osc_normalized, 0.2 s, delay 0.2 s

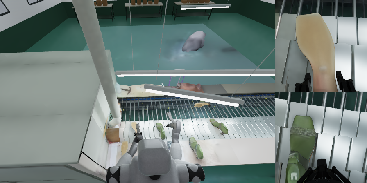R 508 -260 109, 42 6 -91, 19 -98 3, 0. L 465 94 31, 63 11 -77, 16 -99 -1, 51. Camera -95 79 1362, 68 0 -74, -2 -100 -2

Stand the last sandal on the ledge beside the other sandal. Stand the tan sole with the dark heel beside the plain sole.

[0.000, 0.021, -0.006, 0.006, 0.000, 0.001, 1.00, 0.000, 0.000, 0.000, 0.000, 0.000, 0.000, 0.71]
